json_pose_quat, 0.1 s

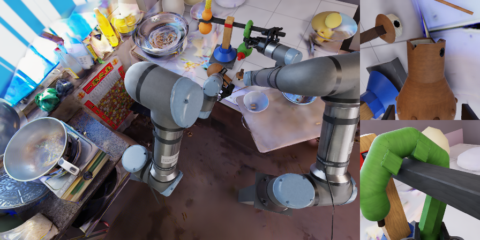R 775 -104 185, 70 64 -32, 61 -76 -19, 24. L 556 23 102, 71 -4 -70, -57 54 -61, 75. Camera -108 3 973, 38 19 -91, 21 -97 -11
{"right": {"position": [0.775, -0.104, 0.185], "rotation": [0.266, -0.784, -0.216, -0.518], "gripper": 0.024}, "left": {"position": [0.556, 0.023, 0.102], "rotation": [0.329, -0.434, 0.814, -0.202], "gripper": 0.075}}

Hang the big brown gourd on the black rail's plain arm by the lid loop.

{"right": {"position": [0.774, -0.105, 0.185], "rotation": [0.266, -0.785, -0.217, -0.515], "gripper": 0.046}, "left": {"position": [0.556, 0.023, 0.103]}}
